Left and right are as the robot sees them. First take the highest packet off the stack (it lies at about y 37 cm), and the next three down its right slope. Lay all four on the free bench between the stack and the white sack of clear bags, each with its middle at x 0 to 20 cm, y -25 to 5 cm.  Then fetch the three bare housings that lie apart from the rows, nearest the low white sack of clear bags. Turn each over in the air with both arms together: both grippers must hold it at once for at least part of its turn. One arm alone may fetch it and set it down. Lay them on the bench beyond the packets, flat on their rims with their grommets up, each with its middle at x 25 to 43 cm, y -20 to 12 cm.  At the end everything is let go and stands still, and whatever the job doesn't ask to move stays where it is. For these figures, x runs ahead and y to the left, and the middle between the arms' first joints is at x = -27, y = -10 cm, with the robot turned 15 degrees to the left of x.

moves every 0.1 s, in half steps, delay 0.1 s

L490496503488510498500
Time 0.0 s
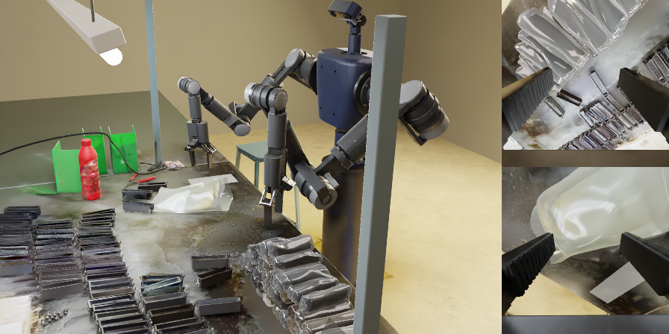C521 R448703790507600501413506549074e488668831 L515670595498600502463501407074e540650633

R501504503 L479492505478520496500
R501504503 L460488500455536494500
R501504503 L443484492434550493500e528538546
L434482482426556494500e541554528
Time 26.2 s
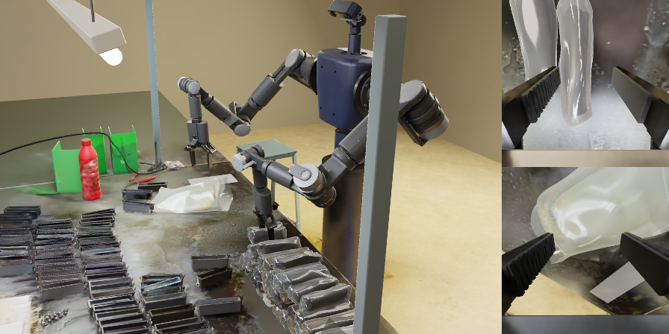C521 R448703790507600501413506549074e488668831 L514735702511598517543511411062e550659621

hold
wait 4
L501480498
L501462498
L496438492
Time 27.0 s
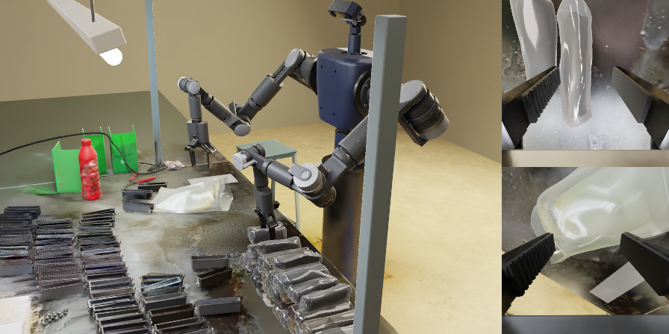C521 R448703790507600501413506549074e488668831 L515733702511598517543510410062e550658620

L496418488
L499412463
L500412442497502503500e483450447
L500424413494502504500e493450427
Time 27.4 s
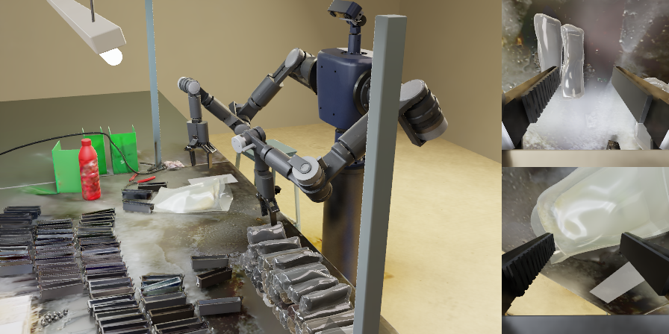C521 R448703790507600501413506549074e488668831 L516717697512598517543510410062e547652615

L500432389493504506500
L503440375493502506500
L504446367492502504500
L505446365492502504500
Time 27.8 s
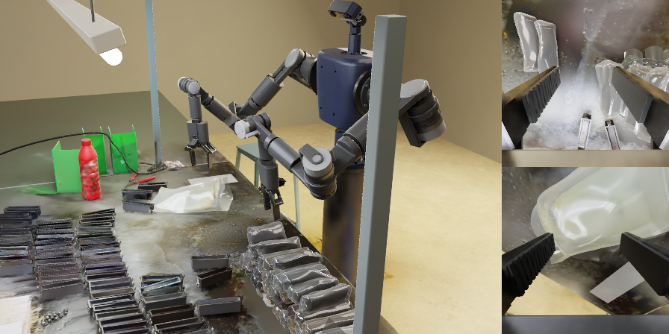C521 R448703790507600501413506549074e488668831 L518702675510599512539507408062e549643598

L504446367492502505500
L506446368492502505500
L508446369492502505500
L507452377492502504500e553472432
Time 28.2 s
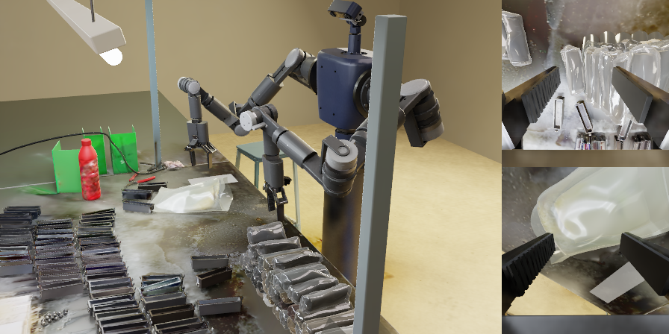C521 R448703790507600501413506549074e488668831 L520691648507600506536503407062e557634581

L506460387494500504500e552482445
L506484421
L506504444497498501500
L505518470
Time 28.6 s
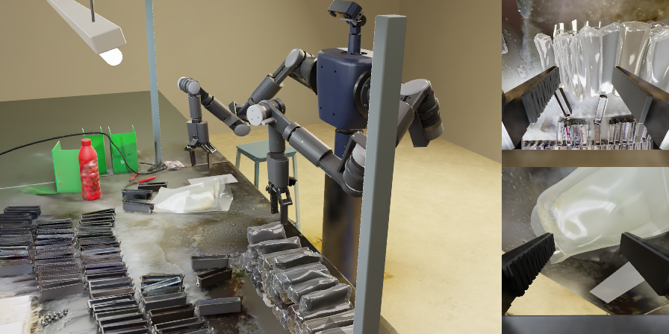C521 R448703790507600501413506549074e488668831 L521684627505600502535501406062e566629570

L503526491e511530504
L504516500e504526508
L502506505
hold
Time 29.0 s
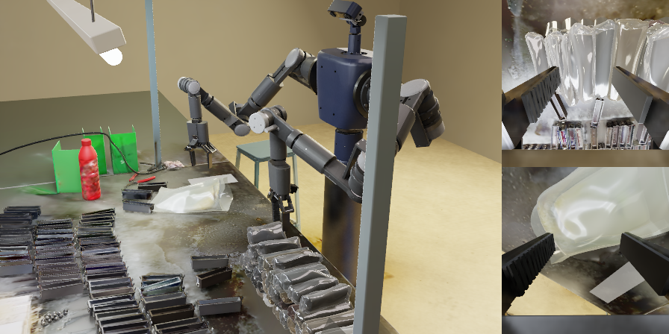C521 R448703790507600501413506549074e488668831 L522688625505600502535500406062e569633569

hold
L500512500500500500495
L500524500500498500495
L502534501500498500494
L502538501500498500500
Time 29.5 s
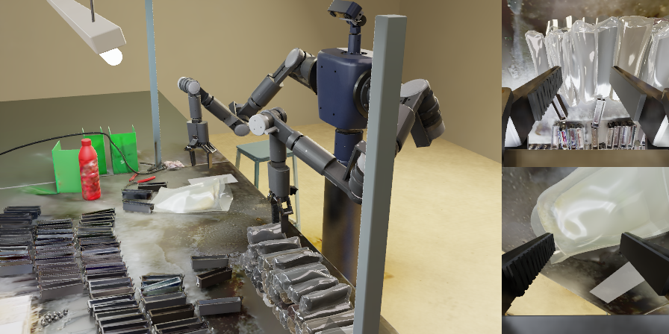C521 R448703790507600501413506549074e488668831 L521691625504600502536501407057e570634569

L504538501
L504538501
L504536501
L504530500
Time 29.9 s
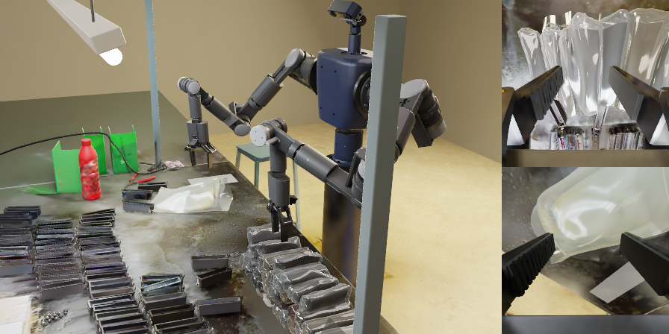C521 R448703790507600501413506549074e488668831 L522699626504600502536501407056e572638569

L503524499
L503520499
L502510501500498500495
L500504500500498500495
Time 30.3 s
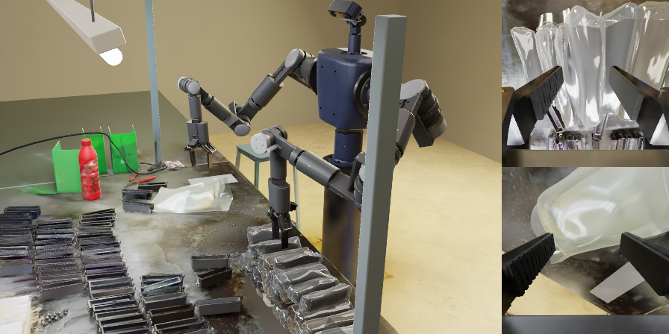C521 R448703790507600501413506549074e488668831 L522703626504600502536501407055e574640569

L500500500500500500490
L500500500500500500490
L500500500498500499490
L500500500500500500490
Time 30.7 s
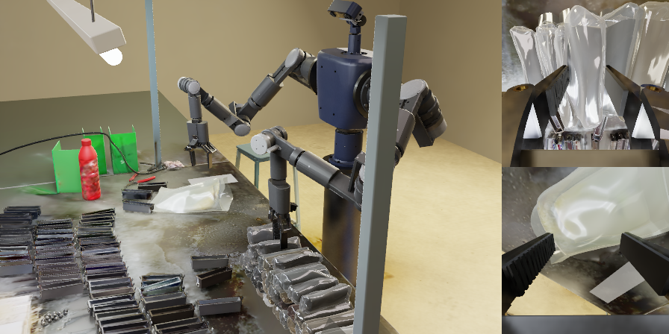C521 R448703790507600501413506549074e488668831 L522704626504600502537501407040e574640569

L499500502500500500490
L501502496498500499490
L500500500500500500495
L500500500500500500495
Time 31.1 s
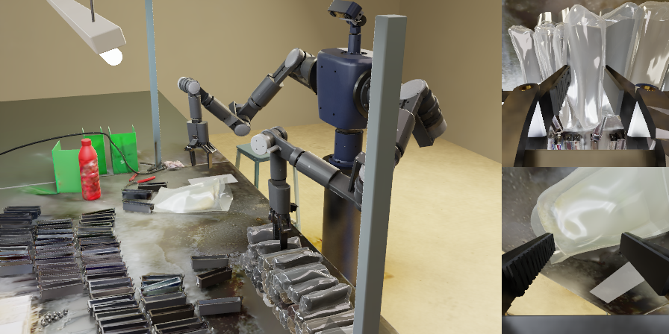C521 R448703790507600501413506549074e488668831 L522704625504600502537500407037e574640569

L500500500500500500495
L500500500500500500505
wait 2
L499488502
L499478504
L495460509
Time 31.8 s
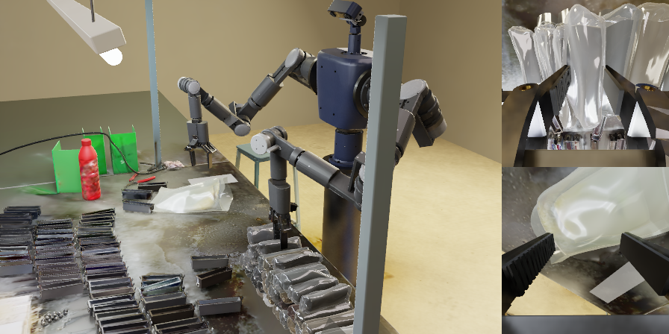C521 R448703790507600501413506549074e488668831 L522703625504600502537500407037e573639570

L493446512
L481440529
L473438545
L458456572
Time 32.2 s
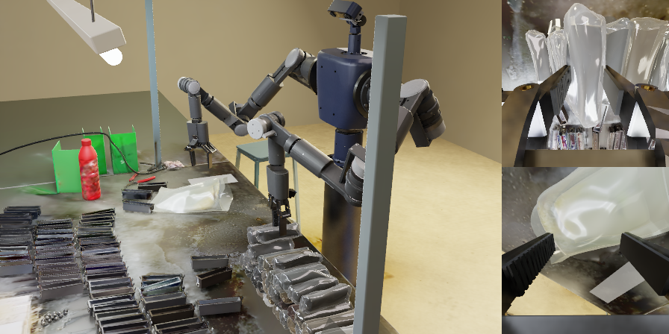C521 R448703790507600501413506549074e488668831 L521692630505600501538499407037e566636573

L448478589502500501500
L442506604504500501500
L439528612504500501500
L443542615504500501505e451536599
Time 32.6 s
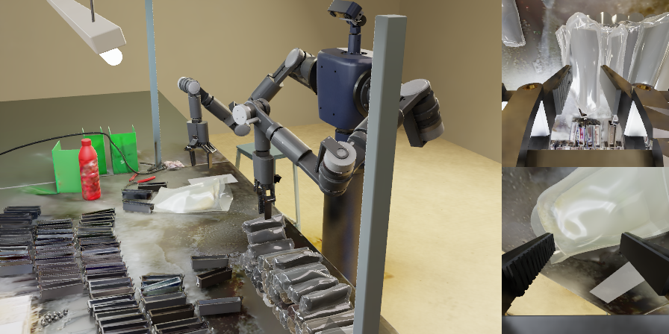C521 R448703790507600501413506549074e488668831 L509689648504600503539501408033e552636588

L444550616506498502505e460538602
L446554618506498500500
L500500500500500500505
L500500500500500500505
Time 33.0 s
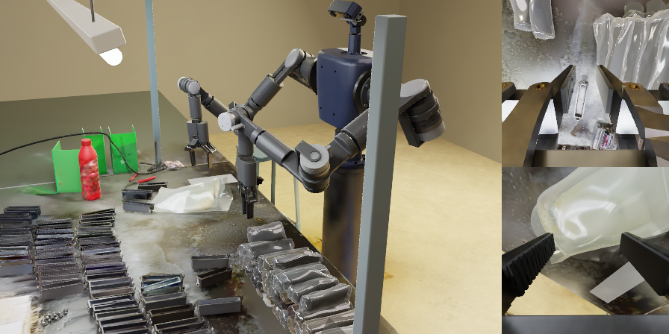C521 R448703790507600501413506549074e488668831 L499698667503600506540504408025e544641605

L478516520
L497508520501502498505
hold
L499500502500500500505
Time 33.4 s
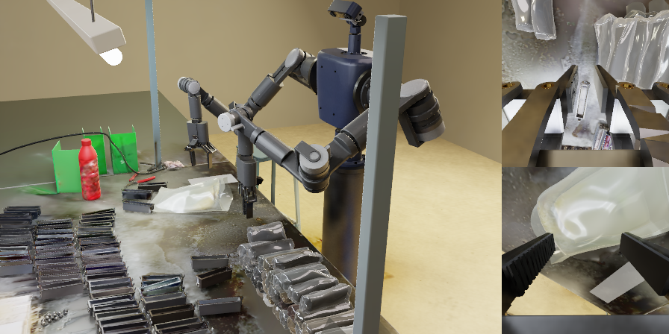C521 R448703790507600501413506549074e488668831 L497699669502600506541505409018e544641606

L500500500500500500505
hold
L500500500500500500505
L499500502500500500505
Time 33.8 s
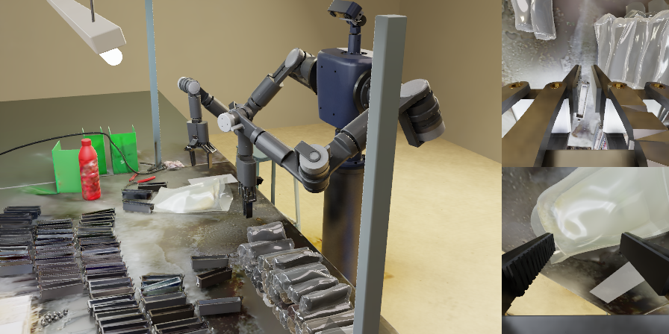C521 R448703790507600501413506549074e488668831 L497699669502600506541504409011e544641606

hold
L500500500500500500505
hold
L500500500500500500505
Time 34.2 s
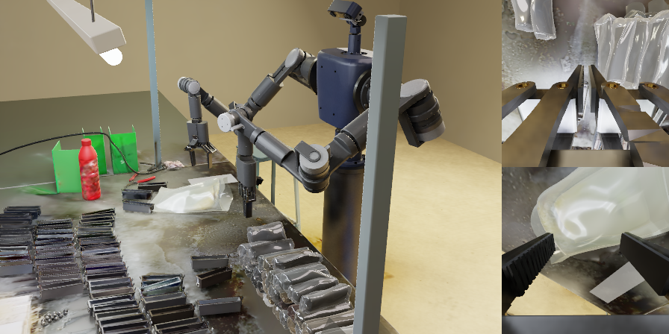C521 R448703790507600501413506549074e488668831 L497699668502600506541504409003e544641606

L500500500500500500505
hold
hold
hold
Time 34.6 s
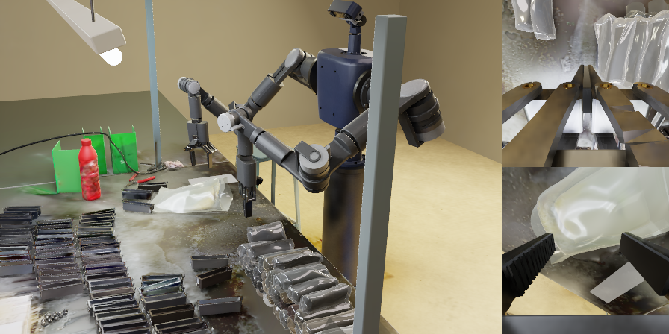C521 R448703790507600501413506549074e488668831 L497699668502600506541504409000e544641605

L509504488500500500538
L517506477498500499538
L526510465498500499540
L532512459498500499523e527522472
L533514452496500499525e530524471
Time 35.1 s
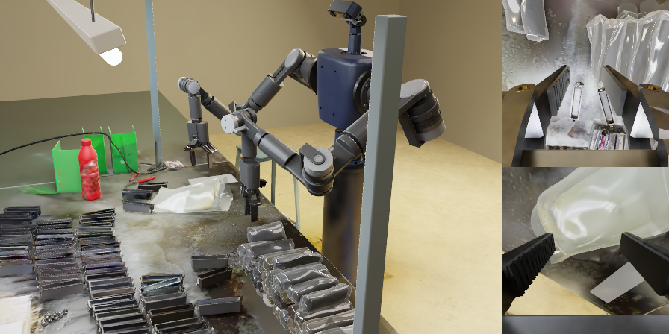C521 R448703790507600501413506549074e488668831 L501700663502600505540503408044e547643601

L534518455497500497518
L527518457499500497518
L521516461498500499510
L514516469498498499508
